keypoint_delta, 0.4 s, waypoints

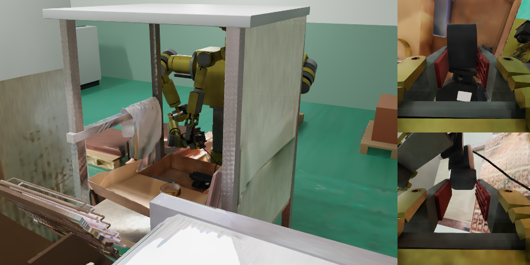R 18 643 1697, 27 -42 -87, 28 90 -34, 32. L -43 624 1674, -19 97 -13, 32 19 93, 31. Camera 863, 0 34 94, 100 0 0

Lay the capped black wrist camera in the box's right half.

R501501502508528490490472511 L502503504494495473513507530
